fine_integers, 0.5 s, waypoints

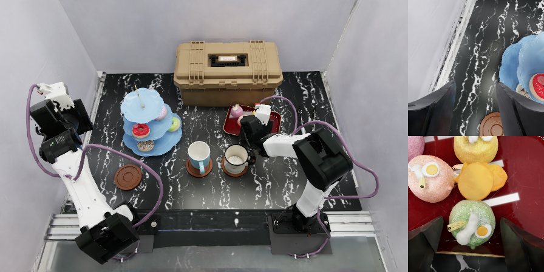R 375 -178 28, 79 -19 -58, -23 -97 1, 70. L 277 443 286, 84 27 -48, 31 -95 1, 49. Camera -184 20 947, 51 2 -86, -1 -100 -3
37466,-17782,2807,26764,-3012,13774,7029,27684,44313,28578,-25445,-4035,-15146,4919

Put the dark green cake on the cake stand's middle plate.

37463,-17785,2791,26761,-3006,13783,5577,27694,44298,28582,-25440,-4029,-15164,5015
